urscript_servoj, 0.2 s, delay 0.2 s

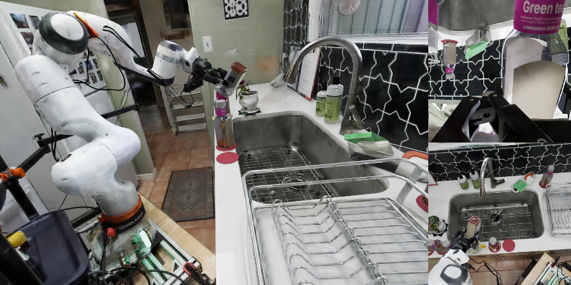R joints -69 -25 82 -117 -44 113 105, 572 0 502, 28 -85 -44, 96 29 3, 59. Camera -119 -617 675, 60 67 -44, 70 -71 -13
servoj([-1.2023, -0.4331, 1.4239, -2.0339, -0.7606, 1.9715, 1.8242])
rq_move(83)

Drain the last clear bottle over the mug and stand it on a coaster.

servoj([-1.1938, -0.4310, 1.4111, -2.0306, -0.7615, 1.9753, 1.8223])
rq_move(199)
